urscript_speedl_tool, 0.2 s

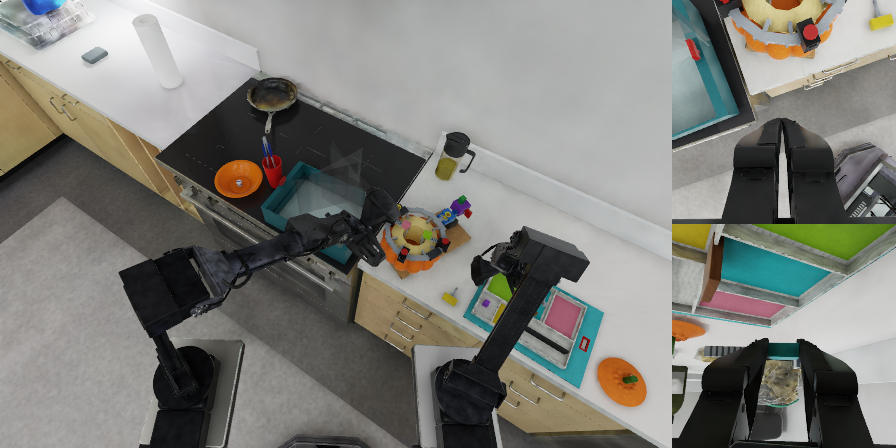R 580 982 392, 68 73 -6, 12 -2 99, 24. L 88 798 416, 40 87 30, 61 -1 -79, 0. Camera 1082, 1 86 51, 100 -1 0

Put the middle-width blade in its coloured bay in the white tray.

speedl(in_tool([0.028, -0.003, 0.056, 0.01, 0.00, -0.03]), a=5) # right
rq_move(255) # right
speedl(in_tool([0.000, 0.000, 0.000, 0.00, 0.00, 0.00]), a=5) # left
rq_move(255) # left
